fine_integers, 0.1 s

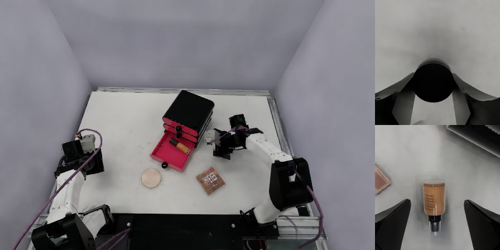R 332 -171 78, 19 58 -80, 98 -5 19, 70. L 227 386 83, 53 10 -84, 21 -98 1, 47. Camera -99 0 938, 55 -2 -84, 0 -100 3
33197,-17092,7831,-19204,-19438,-8236,7027,22699,38609,8322,-29535,-3201,-8715,4685

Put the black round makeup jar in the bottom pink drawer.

33197,-17092,7832,-19219,-19447,-8230,7124,24207,35311,10363,-28884,-4889,-8692,336
